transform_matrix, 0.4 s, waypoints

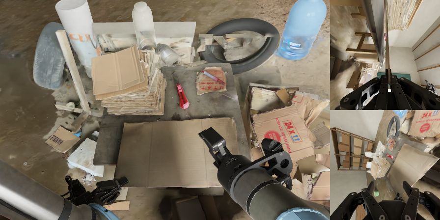R 323 -22 316, 77 38 -52, -37 -40 -84, 88. L 342 258 37, 60 -80 0, 7 5 100, 4. Camera 0 6 864, 62 13 -77, 8 -99 -10
right matrix: 0.524 -0.368 0.768 0.323 -0.836 -0.398 0.379 -0.022 0.166 -0.840 -0.516 0.316; gripper: 0.088
left matrix: 0.798 0.065 0.599 0.342 0.597 0.046 -0.801 0.258 -0.080 0.997 -0.002 0.037; gripper: 0.004

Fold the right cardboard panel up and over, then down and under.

right matrix: 0.523 -0.367 0.769 0.323 -0.836 -0.398 0.379 -0.022 0.167 -0.841 -0.515 0.316
left matrix: 0.795 0.123 0.594 0.340 0.587 0.093 -0.804 0.268 -0.155 0.988 0.002 0.063; gripper: 0.000
